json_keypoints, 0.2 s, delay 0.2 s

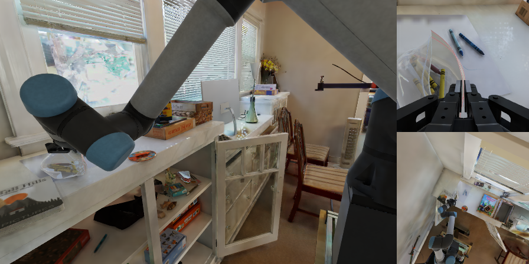R 725 295 79, 71 -38 -59, -35 -92 17, 3. Camera 134 534 270, 54 -79 -28, -83 -56 -4
{"arm": {"points": [640.3, 340.8, 150.8, 729.4, 305.9, 77.4, 721.3, 284.5, 81.4]}}

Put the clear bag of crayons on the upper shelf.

{"arm": {"points": [632.0, 334.8, 171.5, 723.7, 302.3, 100.4, 717.6, 283.6, 103.9]}}
